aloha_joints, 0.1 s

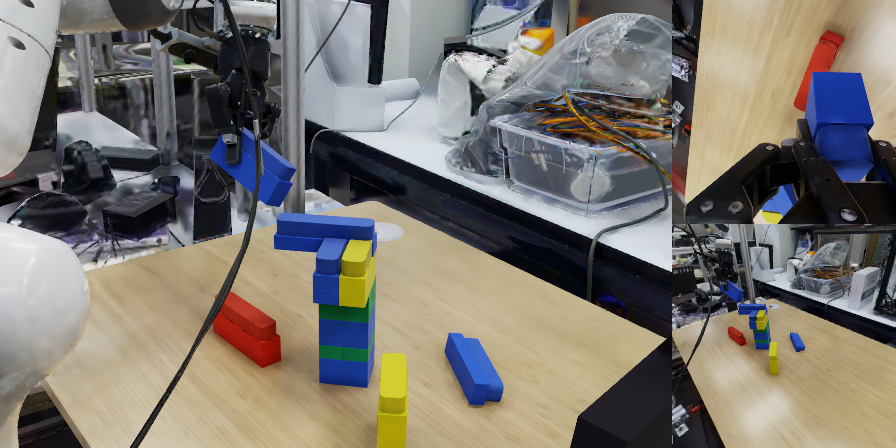R joints 51 39 -4 -62 -4 75 108, 428 445 249, -23 -40 -89, 83 40 -39, 32. Camera 17 -595 597, 44 82 -38, 88 -47 0
[0.891, 0.675, -0.067, -1.089, -0.063, 1.317, 1.881, 0.36]

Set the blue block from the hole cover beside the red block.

[1.029, 0.749, -0.090, -1.152, -0.150, 1.459, 2.153, 0.00]
